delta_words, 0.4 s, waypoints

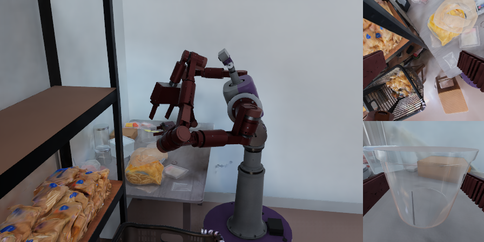R -194 836 2071, -96 9 -26, -27 0 96, 91. L -99 478 1374, -39 92 6, 66 23 71, 92. Base. Camera 900, 0 34 94, 100 0 0

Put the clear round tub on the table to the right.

R right 8 down 1 near 1 tipaway 0 open 1 L right 0 tipaway 0 B500500500
